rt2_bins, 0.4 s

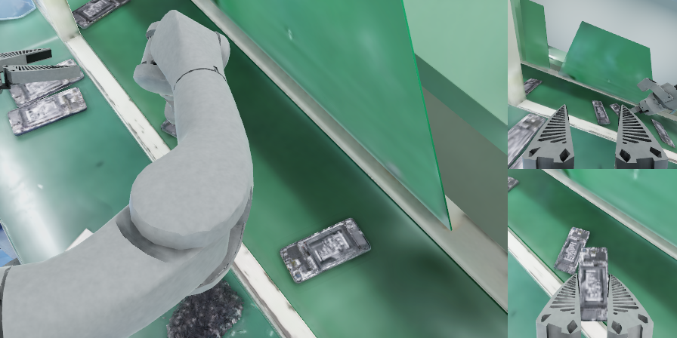R 528 65 64, 26 22 -94, 65 -76 0, 70. L 342 271 202, 92 0 -39, 14 -93 33, 119. Camera 262 -451 834, 31 43 -85, 81 -59 0

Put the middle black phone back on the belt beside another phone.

0 156 121 101 128 128 97 179 128 128 128 128 128 128 2
